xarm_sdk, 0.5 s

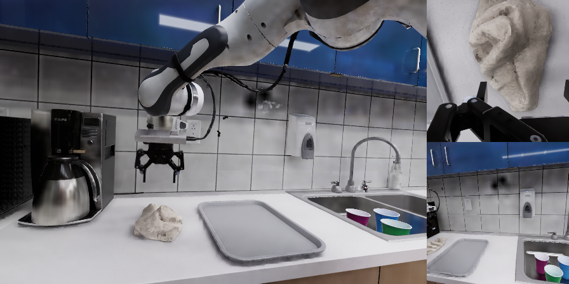R 620 416 145, 12 -1 -99, 11 99 1, 87. Camera -61 439 311, 96 -28 -4, -27 -96 5
arm.set_servo_cartesian([619.8, 416.1, 144.8, 179.6, 6.8, 173.7])
arm.set_gripper_position(849)

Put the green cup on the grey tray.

arm.set_servo_cartesian([605.2, 413.8, 141.5, 180.1, 5.8, 174.1])
arm.set_gripper_position(850)
